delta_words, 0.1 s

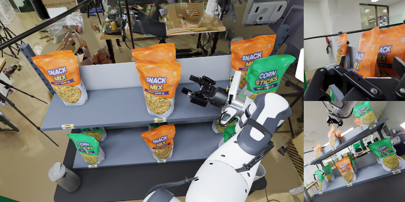R 109 508 510, -88 -14 46, 44 14 89, 88. Camera 1182, -4 77 64, 100 5 0

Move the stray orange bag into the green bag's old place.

R left 32 up 1 away 32 tipaway 0 close 1
